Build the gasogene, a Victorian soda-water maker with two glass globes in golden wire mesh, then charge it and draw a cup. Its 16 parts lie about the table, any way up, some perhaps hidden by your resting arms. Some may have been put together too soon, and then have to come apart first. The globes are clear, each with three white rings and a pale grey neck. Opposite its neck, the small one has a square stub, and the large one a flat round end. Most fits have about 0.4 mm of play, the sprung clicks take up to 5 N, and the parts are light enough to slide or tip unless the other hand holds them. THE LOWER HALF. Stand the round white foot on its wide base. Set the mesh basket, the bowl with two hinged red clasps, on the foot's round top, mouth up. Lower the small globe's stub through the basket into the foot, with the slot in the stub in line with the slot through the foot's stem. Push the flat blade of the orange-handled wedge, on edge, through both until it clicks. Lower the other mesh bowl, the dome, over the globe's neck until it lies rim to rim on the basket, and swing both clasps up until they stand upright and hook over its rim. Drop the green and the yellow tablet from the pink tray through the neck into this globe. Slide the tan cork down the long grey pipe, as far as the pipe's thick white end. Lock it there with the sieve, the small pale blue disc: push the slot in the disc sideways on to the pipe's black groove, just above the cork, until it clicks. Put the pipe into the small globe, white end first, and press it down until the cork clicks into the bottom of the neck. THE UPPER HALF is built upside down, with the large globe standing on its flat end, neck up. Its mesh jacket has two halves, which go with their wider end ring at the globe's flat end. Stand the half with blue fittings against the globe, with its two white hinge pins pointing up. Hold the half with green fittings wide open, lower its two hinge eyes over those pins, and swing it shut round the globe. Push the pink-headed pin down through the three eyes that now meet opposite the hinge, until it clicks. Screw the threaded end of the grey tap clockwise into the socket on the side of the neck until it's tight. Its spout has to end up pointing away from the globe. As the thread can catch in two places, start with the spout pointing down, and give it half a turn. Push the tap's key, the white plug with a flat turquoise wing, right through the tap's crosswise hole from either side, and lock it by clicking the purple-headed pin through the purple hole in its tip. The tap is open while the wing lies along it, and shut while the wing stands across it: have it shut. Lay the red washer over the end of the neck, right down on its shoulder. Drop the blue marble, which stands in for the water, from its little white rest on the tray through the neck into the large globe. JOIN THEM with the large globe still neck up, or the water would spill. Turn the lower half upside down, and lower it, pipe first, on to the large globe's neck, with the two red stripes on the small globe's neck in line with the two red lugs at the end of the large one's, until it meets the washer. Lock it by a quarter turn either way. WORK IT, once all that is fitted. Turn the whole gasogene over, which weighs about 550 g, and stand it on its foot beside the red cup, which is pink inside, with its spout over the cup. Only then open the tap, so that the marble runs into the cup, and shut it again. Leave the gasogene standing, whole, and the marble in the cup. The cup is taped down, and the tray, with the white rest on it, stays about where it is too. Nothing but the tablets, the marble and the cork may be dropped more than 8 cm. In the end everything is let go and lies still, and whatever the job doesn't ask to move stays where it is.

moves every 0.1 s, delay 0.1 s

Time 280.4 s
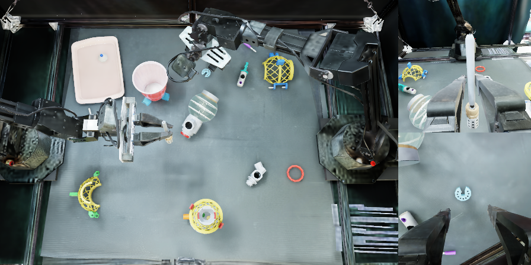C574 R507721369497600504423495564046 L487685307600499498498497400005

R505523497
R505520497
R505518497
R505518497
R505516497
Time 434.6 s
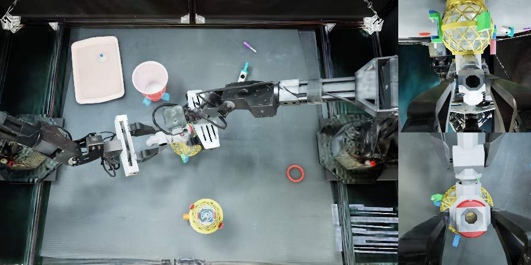C574 R493708311453588490474497596046 L482701305588539527470502595031

hold
hold
hold
L500499500506502502490
L500500500511505503490
L500500500523510506490
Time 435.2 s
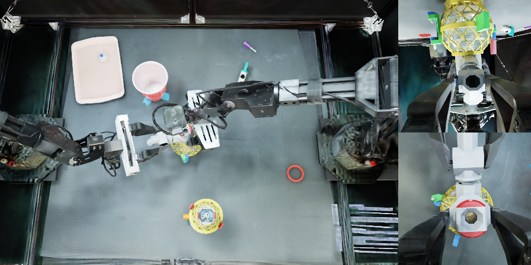C574 R493708311453588490474497596046 L482702305588539527472495596031

L500500500532513508490
L500500500539516510490
L500500499541517511490
L499500500542517511490
L499499500542517511490
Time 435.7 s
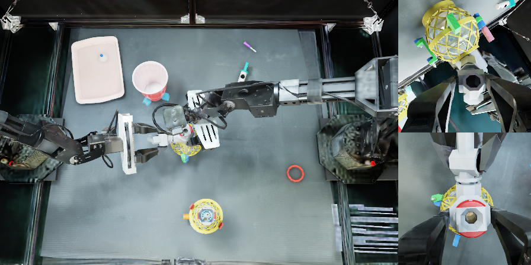C574 R493708311453588490474497596046 L483703304588538528501439579031

L499500501542517511490
L499499500541517511490
L499499500542517511490
L499499500542517511490
L499499501542518511490
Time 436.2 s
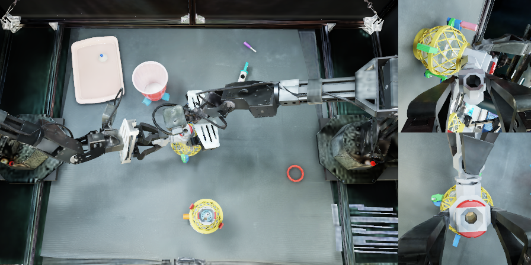C574 R493708311453588490474497596046 L482705303589536528529408527031

L500499501542518511490
L500499501543518511490
L500499500543518511490
L499499500542517510490
L500498500541517510490
